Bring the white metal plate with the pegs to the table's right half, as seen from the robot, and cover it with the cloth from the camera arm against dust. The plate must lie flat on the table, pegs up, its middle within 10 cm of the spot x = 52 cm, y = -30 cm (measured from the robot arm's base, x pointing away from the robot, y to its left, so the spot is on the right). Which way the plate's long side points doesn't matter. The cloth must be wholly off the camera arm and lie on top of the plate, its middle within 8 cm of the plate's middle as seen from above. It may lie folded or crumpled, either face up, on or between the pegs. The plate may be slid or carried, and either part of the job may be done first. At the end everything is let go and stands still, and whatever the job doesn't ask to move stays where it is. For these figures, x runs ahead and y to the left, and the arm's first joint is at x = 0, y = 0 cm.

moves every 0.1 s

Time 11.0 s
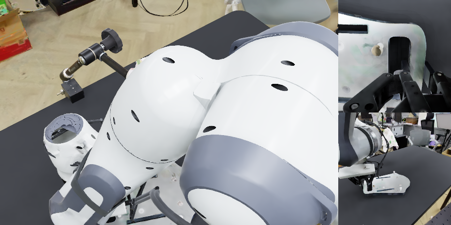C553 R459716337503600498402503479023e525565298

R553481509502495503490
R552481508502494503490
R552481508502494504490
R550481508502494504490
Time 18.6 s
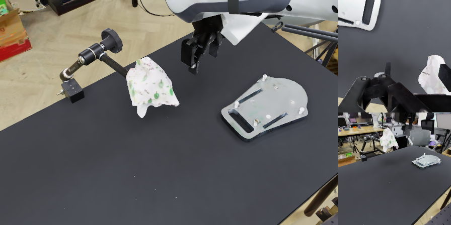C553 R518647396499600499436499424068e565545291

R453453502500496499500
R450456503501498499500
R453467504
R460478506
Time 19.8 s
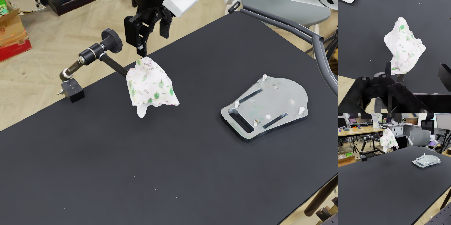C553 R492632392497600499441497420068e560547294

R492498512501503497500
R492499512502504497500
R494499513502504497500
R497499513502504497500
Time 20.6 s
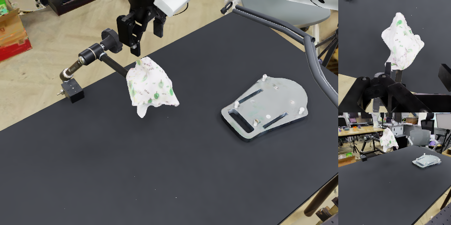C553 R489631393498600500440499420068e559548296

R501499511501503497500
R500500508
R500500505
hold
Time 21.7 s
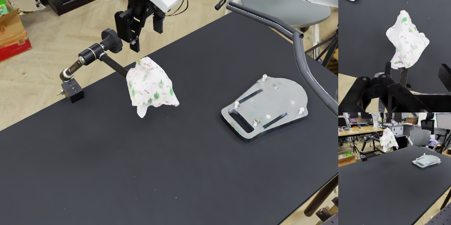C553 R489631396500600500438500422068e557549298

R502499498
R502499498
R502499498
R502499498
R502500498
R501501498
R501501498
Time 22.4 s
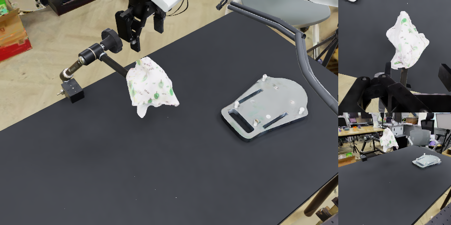C553 R489631396501600500438500422068e558549298

hold
hold
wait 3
R497510504
R494519506
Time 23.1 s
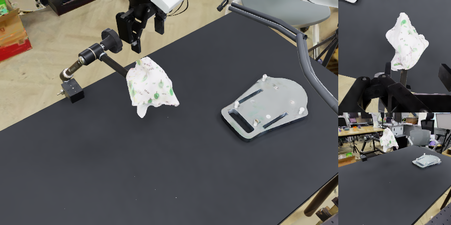C553 R490632395501600500438500422068e558549298

R493529508
R492535509
R492539509500499501500
R493539508
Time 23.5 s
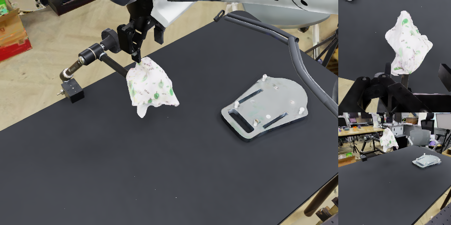C553 R489640396500600500438500421068e557549299

R494535507
R495530506
R495521506500499500485
R496513506501499500485
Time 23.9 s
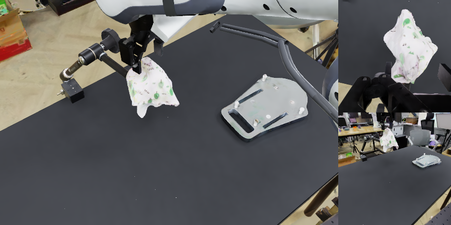C553 R489648396500600499438499421060e556550301

R495507507501499500460
R495505506501499500460
R495504506501499500460
R495504506501499500465
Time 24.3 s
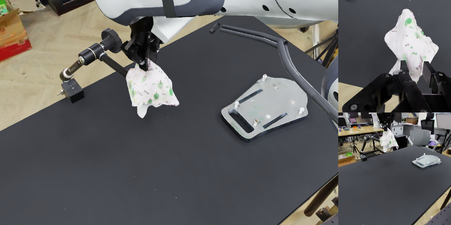C553 R489648396500600500438500421025e556551302

R495504505500499500476
R496504504500499500476
R496503504500500500476
R497501504
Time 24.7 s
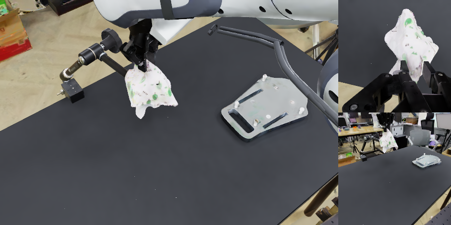C553 R488650397500600500439500421025e555551302

R499499503
R500499502
R501498501
R504488498
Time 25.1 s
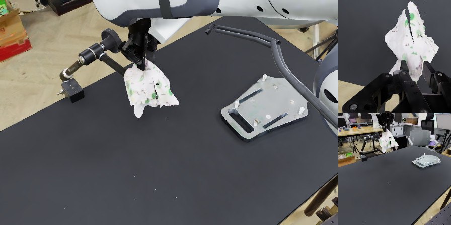C553 R487650398500600500439500421025e555551303

R507477495
R510457492
R513438489
R513424486
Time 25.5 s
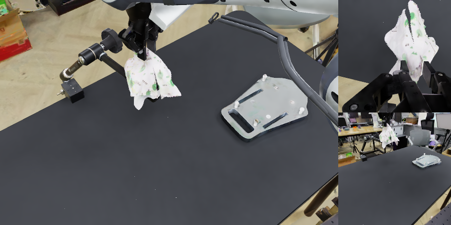C553 R489639398501600501438501421025e556550301

R513417485
R509440486
R506466488
R503489490497498501490
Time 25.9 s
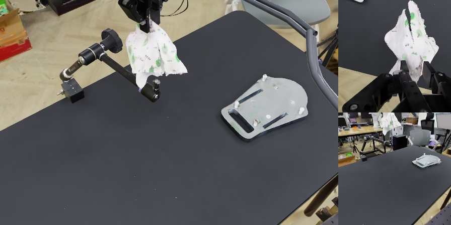C553 R491621397501600503438503422025e558548296

R501501491497498501490
R501503491497498501490
R500502491497498501490
R500501492497499501490
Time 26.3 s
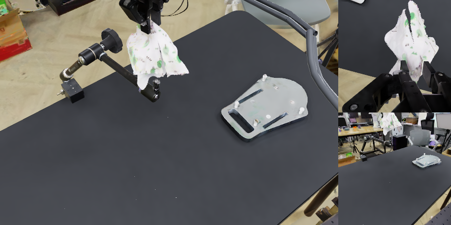C553 R492621396502600502439502421025e558548296

R500501493497499502490
R499500495
R500499496
R500499497
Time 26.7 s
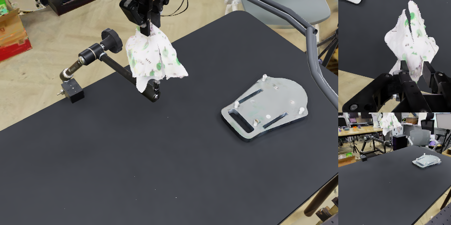C553 R491622395500600499439500421025e558548296

R500499498
R501499498
R501499499
R501498499
R501498499
R501499499
hold
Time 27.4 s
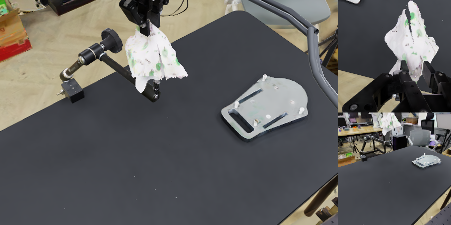C553 R491621395500600499439499421025e559548296

hold
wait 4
R509500504
R519499508
R532500513
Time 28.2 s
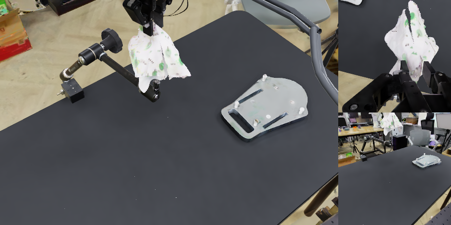C553 R494622395500600499439500421025e559547295

R541500516
R542501515
R543502515
R542504515
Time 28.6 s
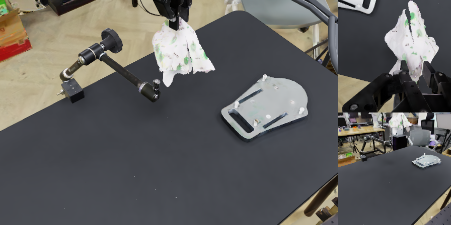C553 R508622400500600498439499421025e562546294

R539505515
R539507516502501501490
R539509517
R537509516
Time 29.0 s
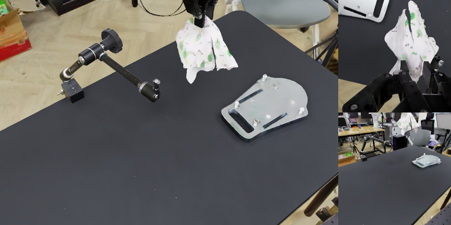C553 R521624404500600499439499421025e565546294

R537511516502501501490
R538513517501502500490
R536513516
R536516517
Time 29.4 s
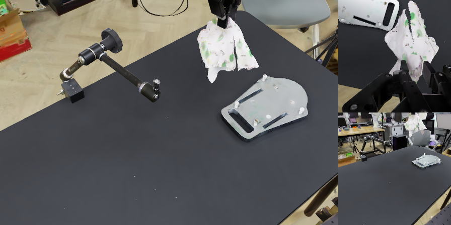C553 R533627407501600498437499422025e567546294

R536518519502501501490
R533520519
R533523519
R533526520501501500490
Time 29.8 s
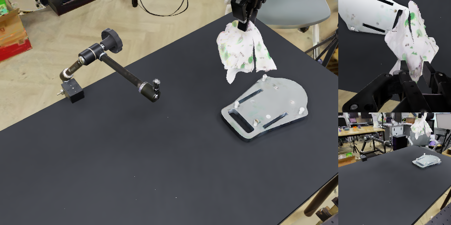C553 R545632410500600499436499423025e569546295

R531527520
R530531521501502500490
R529534522
R527534521
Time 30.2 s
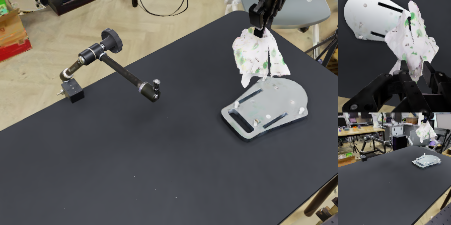C553 R556640413500600499435499424025e570547298

R526536521
R525538520501501500490
R523538520
R522541519
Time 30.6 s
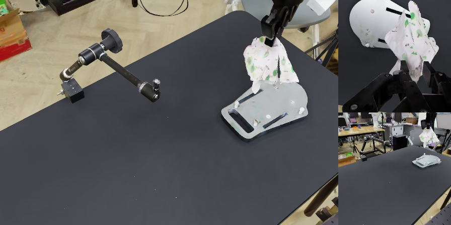C553 R565650416500600499434499425025e571549302

R520543518
R518542517
R516545516
R514547515
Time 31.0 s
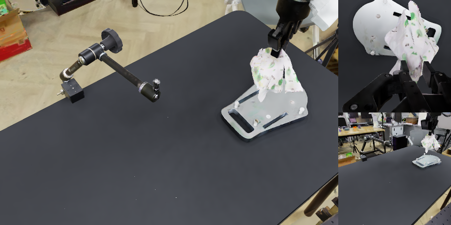C553 R571662419500600499433499425025e571551308

R512546514501500500490
R510548513
R508550513
R507548512
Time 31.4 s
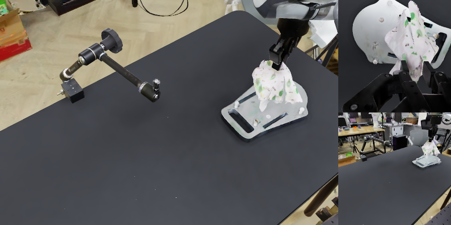C553 R575675420500600499433499426025e572555314

R504548511
R502547510
R500543509
R499540508
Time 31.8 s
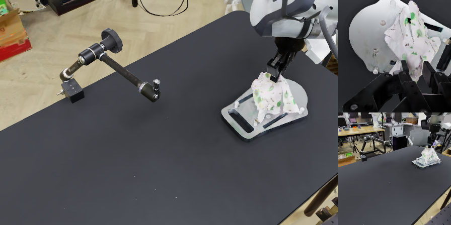C553 R576687421500600499433499426025e571559320

R498534508
R497529507
R496521507
R496515507
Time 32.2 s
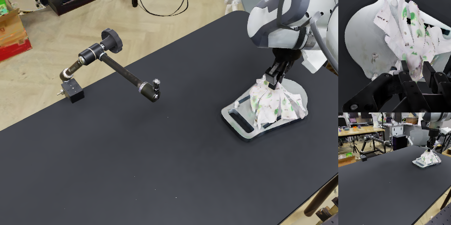C553 R577694421500600499432500426025e571562323

R496510507501499500540
R495508507501499500540
R495507507501499500540
R495507507501499500537
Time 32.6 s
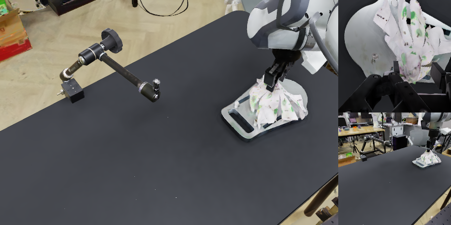C553 R577695421500600499432500426054e571562324

R495507507501499500525
R496507506500499500512
R497506506
R499503505
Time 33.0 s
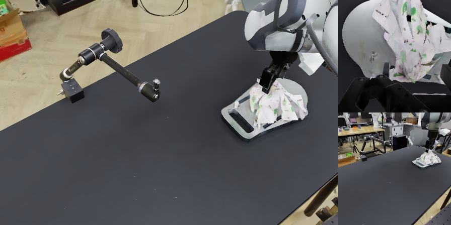C553 R575696422500600499433500426072e570563325

R500501504
R501499502
R501498500
R501498499
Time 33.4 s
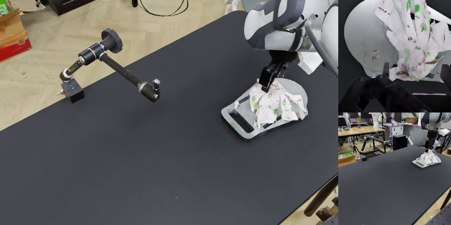C553 R576697423500600500433500426072e571564325

R501499498
R500480497
R500462497
R500440497
R501424495
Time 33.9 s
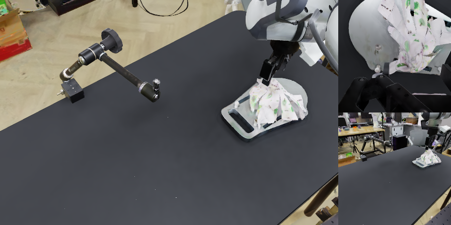C553 R575688425499600500433499426072e571562323

R503439493
R505461491
R507484490
R508499490499500497500
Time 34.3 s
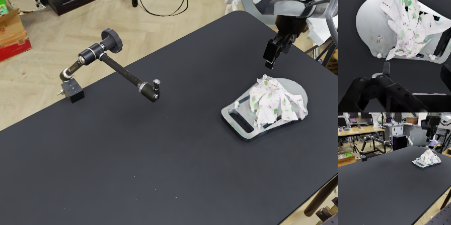C553 R574675425497600501433499425072e572557317

R508504490499500497500
R507502492
R504499496
R501496499
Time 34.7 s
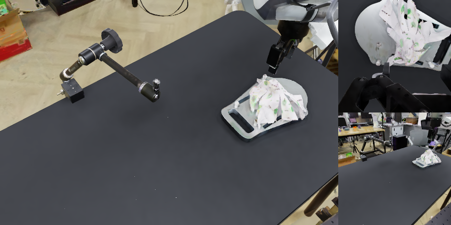C553 R576677422499600499434499425072e572557317

R499495500
R498495500
R498497500
hold
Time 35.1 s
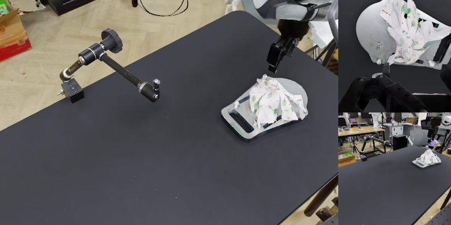C553 R576676422500600500433500425072e572556316

hold
hold
hold
hold
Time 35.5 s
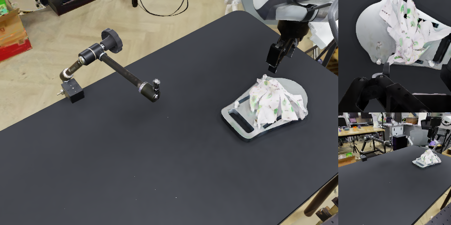C553 R576676422500600500433500426072e572556316

hold
hold
hold
hold
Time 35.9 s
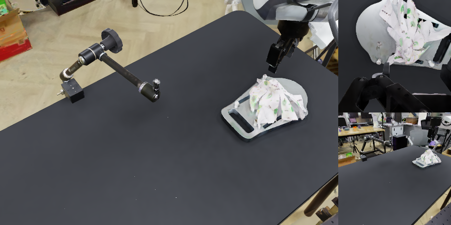C553 R576676422500600500433500426072e572556316

hold
hold
hold
hold
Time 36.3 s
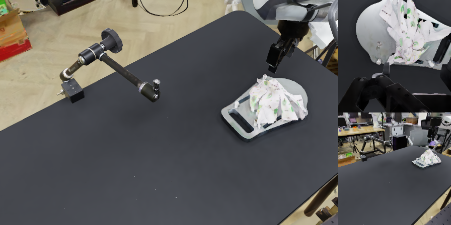C553 R576676422500600500433500426072e572556316

hold
hold
hold
hold
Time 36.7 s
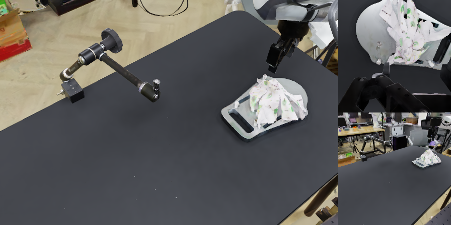C553 R576676422500600500433500426072e572556316

done
